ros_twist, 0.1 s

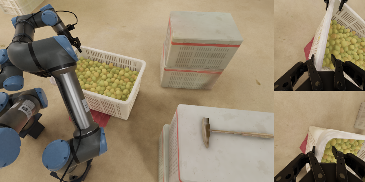R 538 261 281, 2 -45 -89, 47 -78 40, 56. L 321 202 283, 52 -14 -84, 47 -78 42, 56. Camera 42 -585 1073, 48 32 -82, 56 -83 0

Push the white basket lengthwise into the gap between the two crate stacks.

right_twist: {linear: {x: 0.006, y: -0.007, z: 0.004}, angular: {x: 0.00, y: 0.00, z: 0.00}}
right_gripper: {position: 0.056}
left_twist: {linear: {x: 0.003, y: -0.005, z: 0.003}, angular: {x: 0.00, y: 0.00, z: 0.00}}
left_gripper: {position: 0.056}
